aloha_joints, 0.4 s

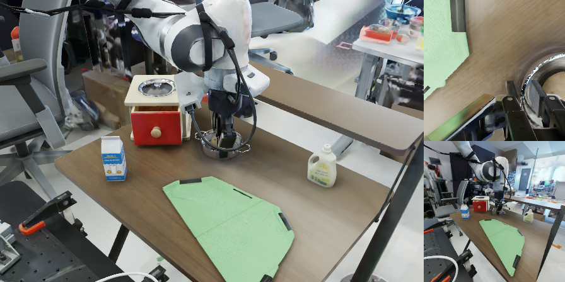R joints 27 54 -28 -90 32 135 20, 679 47 34, -3 1 -100, 57 82 0, 21. Camera 132 -454 568, 59 58 -57, 70 -72 0
[0.477, 0.937, -0.487, -1.576, 0.566, 2.360, 0.355, 0.24]

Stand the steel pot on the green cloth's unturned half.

[0.481, 0.959, -0.490, -1.562, 0.566, 2.393, 0.353, 0.25]
